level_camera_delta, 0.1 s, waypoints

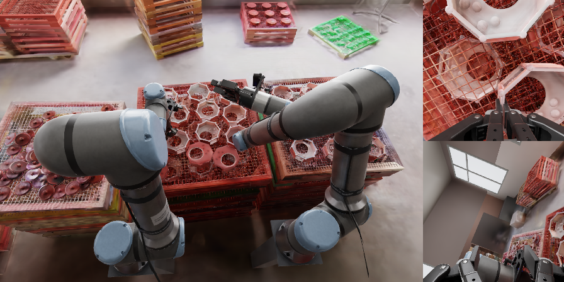R 14 647 658, -90 0 43, 16 92 35, 64. L -212 919 595, -2 100 1, 94 2 -34, 5. Camera 954, 0 85 53, 100 0 0

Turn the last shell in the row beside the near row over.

R500501500500500500501 L500480500499500500554
